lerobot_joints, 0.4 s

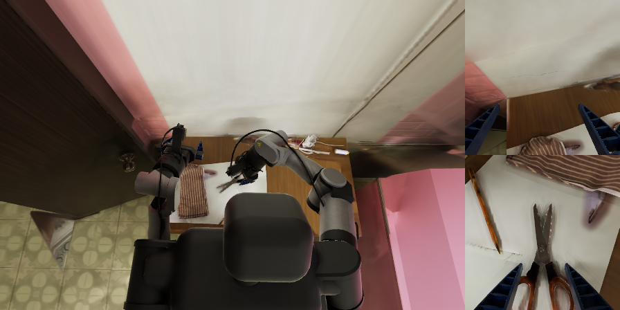R joints -60 -25 61 -58 90 -69 3, 343 18 27, -27 42 -87, 84 54 0, 56. L joints -5 10 5 -137 -163 -82 -87, 431 216 218, 78 -13 -61, -17 -99 -1, 101. Camera 41 23 1220, 32 2 -95, 2 -100 -1
{"right_j1.pos": -59.9, "right_j2.pos": -25.1, "right_j3.pos": 61.3, "right_j4.pos": -58.4, "right_j5.pos": 90.5, "right_j6.pos": -69.2, "right_j7.pos": 2.7, "right_grip.pos": 56, "left_j1.pos": -5.2, "left_j2.pos": 10.3, "left_j3.pos": 4.9, "left_j4.pos": -137.1, "left_j5.pos": -162.7, "left_j6.pos": -81.6, "left_j7.pos": -87.4, "left_grip.pos": 100}

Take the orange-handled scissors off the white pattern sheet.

{"right_j1.pos": -59.5, "right_j2.pos": -23.9, "right_j3.pos": 61.4, "right_j4.pos": -55.9, "right_j5.pos": 90.5, "right_j6.pos": -68.7, "right_j7.pos": 1.0, "right_grip.pos": 56, "left_j1.pos": -5.2, "left_j2.pos": 10.3, "left_j3.pos": 4.9, "left_j4.pos": -137.1, "left_j5.pos": -162.7, "left_j6.pos": -81.6, "left_j7.pos": -87.4, "left_grip.pos": 100}
